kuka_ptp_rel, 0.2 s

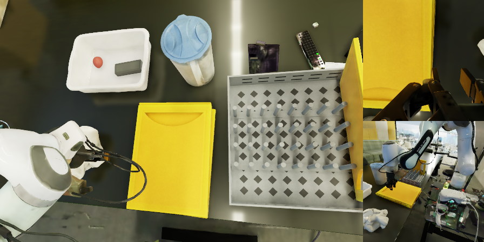R joints -1 20 28 -124 -24 142 44, 515 239 223, 7 -7 -100, 1 100 -7, 36. Camera 453 -195 906, 25 24 -94, 6 -97 -24

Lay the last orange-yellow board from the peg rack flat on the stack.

PTP_REL {A1 -4.30, A2 -4.00, A3 -1.28, A4 -3.34, A5 1.57, A6 1.51, A7 -6.41}
GRIP(35.1)
